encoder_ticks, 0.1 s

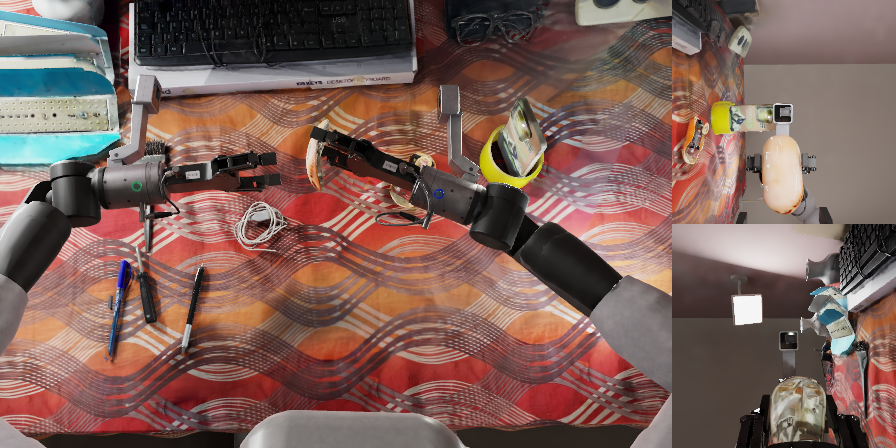R joints 37 42 -66 -87 136 21 17, 473 36 184, 40 92 -1, -1 0 -100, 51. L joints -50 54 77 -71 -120 54 -50, 436 108 185, 10 -99 -1, -1 -1 100, 70. Camera 126 23 1100, 25 0 -97, -2 -100 0
2463,2528,1298,1060,3592,2292,2239,51,1481,2658,2924,1236,685,2663,1480,70

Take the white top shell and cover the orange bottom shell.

2465,2527,1300,1064,3591,2293,2243,11,1481,2658,2920,1236,685,2663,1480,70
